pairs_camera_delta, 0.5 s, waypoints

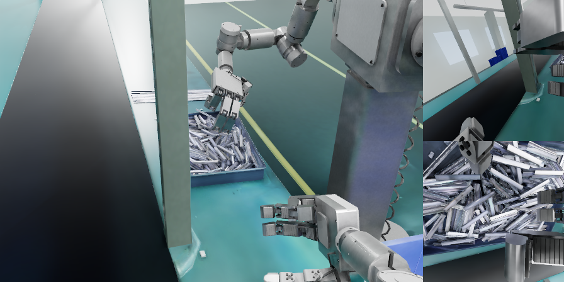R 34 -69 1345, -22 85 48, 43 -36 83, 95, tips -60 -41 149, -89 -149 147, -64 -168 144, -5 -90 64. L 100 179 703, -94 33 9, -9 -50 86, 128, tips -61 48 147, -94 190 126, -73 218 119, -11 105 32. Camera 710, 0 -87 -49

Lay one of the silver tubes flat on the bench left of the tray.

R: position x=+0 y=+15 z=+4 rotation rx=+0.1 ry=+0.2 rz=+0.0 grip=+3 thumb thumb_x=+0 thumb_y=+0 thumb_z=+0 index index_x=+0 index_y=+0 index_z=+0 middle middle_x=+0 middle_y=+0 middle_z=+0 ring ring_x=+0 ring_y=+0 ring_z=+0 | L: position x=+0 y=+0 z=+0 grip=+1 thumb thumb_x=+0 thumb_y=+0 thumb_z=+0 middle middle_x=+0 middle_y=+0 middle_z=+0
